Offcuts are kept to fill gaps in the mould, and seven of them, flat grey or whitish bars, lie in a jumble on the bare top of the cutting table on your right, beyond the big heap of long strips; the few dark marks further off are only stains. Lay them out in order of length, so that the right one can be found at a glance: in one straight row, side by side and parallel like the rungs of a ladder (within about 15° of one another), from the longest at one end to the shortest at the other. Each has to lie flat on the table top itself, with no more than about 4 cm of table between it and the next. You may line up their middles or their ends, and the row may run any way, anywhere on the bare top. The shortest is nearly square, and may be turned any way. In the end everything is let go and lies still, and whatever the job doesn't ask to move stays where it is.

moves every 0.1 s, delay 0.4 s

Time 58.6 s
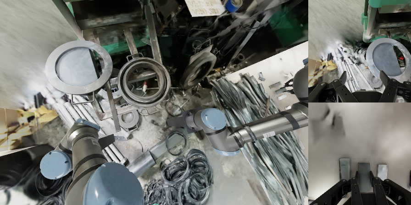C577 R801685319502600500538500407033 L376589296490590543597498525088

hold
hold
hold
R500499500500500500514
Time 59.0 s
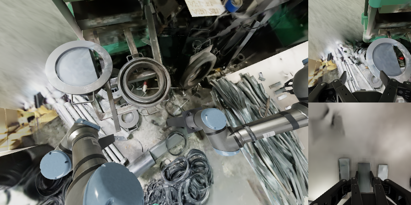C577 R801686319501600500538500407033 L376589296490590543597498525088

R500500500500500500512
R499493500500500500512
R499486500500500500512
R491469505500503500508
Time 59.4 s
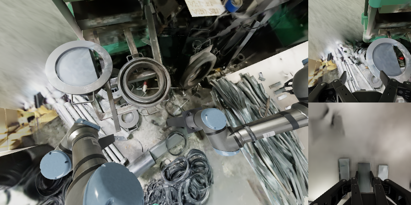C577 R801686319501600500538500407033 L376589296490590543597498525088

R484452510500506500500
R466451520500517500500
R449456529500527500500
R437468535500537501500
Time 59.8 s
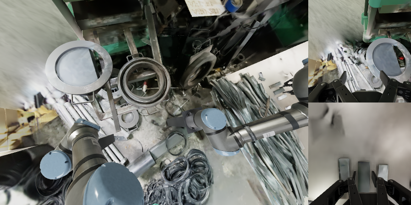C577 R801684319501600500537500407045 L376589296490590543597498525088

R430478538500544500500
R426487540500547500500
R424493540500549500500
R427497539500545500500
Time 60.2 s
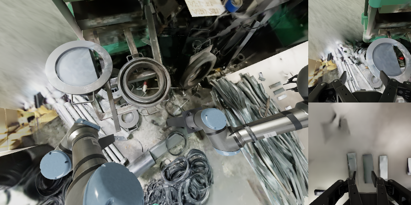C577 R792674324501600500523500403044 L376589296490590543597498525088

R430499537500541500500
R442500530500531500500
R453500525500523500500
R468500516500514500500
